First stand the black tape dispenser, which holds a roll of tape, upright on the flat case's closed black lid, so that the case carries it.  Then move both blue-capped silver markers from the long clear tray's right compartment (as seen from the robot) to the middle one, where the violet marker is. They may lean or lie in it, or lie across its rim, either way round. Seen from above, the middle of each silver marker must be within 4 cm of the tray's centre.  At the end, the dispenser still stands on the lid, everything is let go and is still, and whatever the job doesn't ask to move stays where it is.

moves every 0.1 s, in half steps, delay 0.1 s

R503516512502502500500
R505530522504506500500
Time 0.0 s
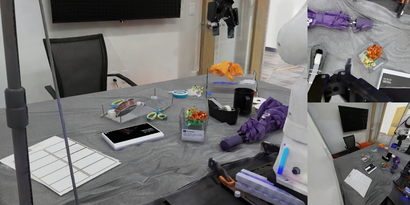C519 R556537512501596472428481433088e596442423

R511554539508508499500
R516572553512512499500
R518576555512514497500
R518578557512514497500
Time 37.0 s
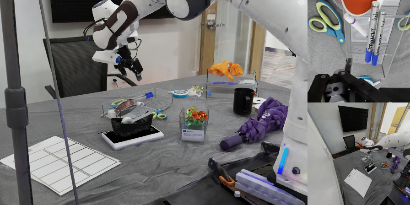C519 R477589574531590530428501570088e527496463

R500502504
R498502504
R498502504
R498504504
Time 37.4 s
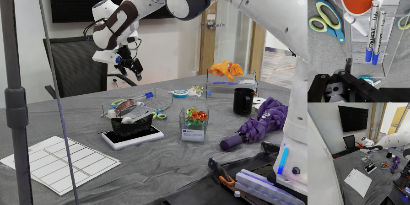C519 R477589574531590530429501570088e527496463

R498502504
R498502504
R496500504
R496500504
R496498504
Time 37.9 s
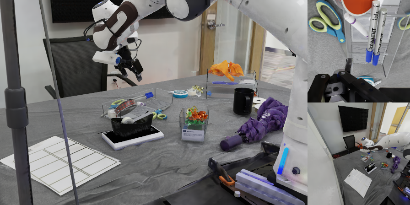C519 R477589574531590531429501570088e527496463

hold
hold
hold
hold
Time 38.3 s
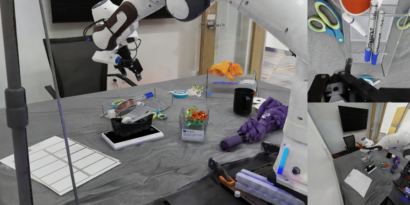C519 R476589575531590531429500570088e527496463

hold
hold
hold
hold
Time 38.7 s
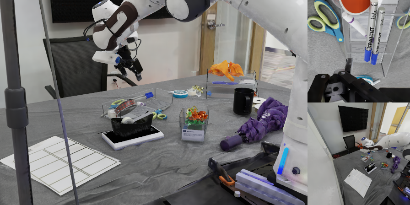C519 R477589575531590531429501570088e527496463

hold
hold
hold
hold
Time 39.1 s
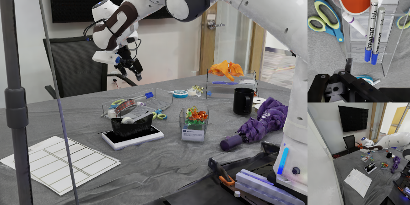C519 R477589575531590531429501570088e527496463

hold
hold
hold
hold
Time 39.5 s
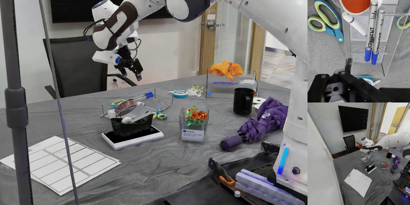C519 R477589575531590531429501570088e527496463

done
